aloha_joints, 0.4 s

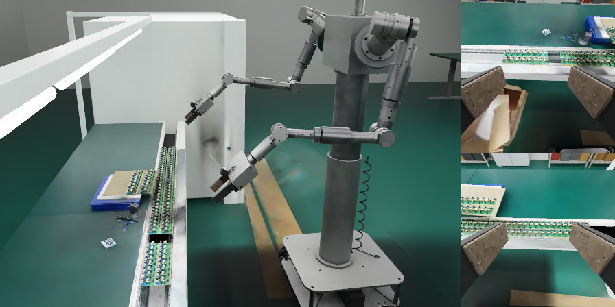R joints 112 -101 -66 -78 10 51 -6, 723 -412 239, 73 0 -69, -1 -100 -1, 78. L joints 75 111 -96 -83 8 46 -15, 672 429 206, 73 -1 -69, -1 -100 1, 78. Torso joints 369. Base. Camera 811 1719 823, -14 -93 -34, -99 15 0
[1.304, 1.931, -1.670, -1.450, 0.138, 0.812, -0.260, 1.00, 1.961, -1.769, -1.150, -1.364, 0.182, 0.896, -0.110, 1.00, 0.369, 0.000, 0.000, 0.000]

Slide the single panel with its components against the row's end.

[1.304, 1.931, -1.670, -1.450, 0.138, 0.812, -0.260, 1.00, 1.961, -1.769, -1.150, -1.364, 0.182, 0.896, -0.110, 1.00, 0.369, 0.020, 0.000, 0.000]
